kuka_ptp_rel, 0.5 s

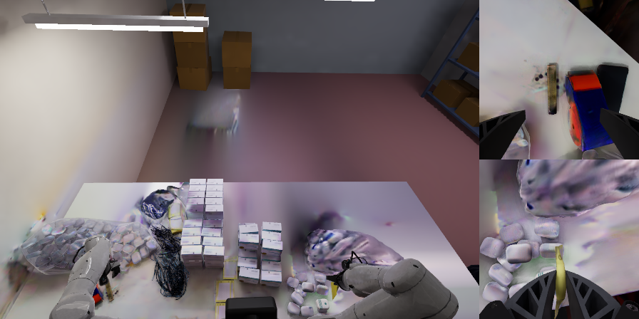R joints 73 -54 -133 -127 137 5 0, 249 -435 204, 25 -6 -97, -20 -98 1, 9. L joints -18 -11 48 -67 42 -59 -44, 298 644 156, -15 23 -96, -51 81 27, 89. Camera -68 49 1320, 70 -4 -71, -3 -100 3

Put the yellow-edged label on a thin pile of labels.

R: PTP_REL {A1 -3.95, A2 -4.28, A3 22.90, A4 -10.05, A5 -1.50, A6 1.84, A7 -8.27}
R: GRIP(6.9)
L: GRIP(89.8)
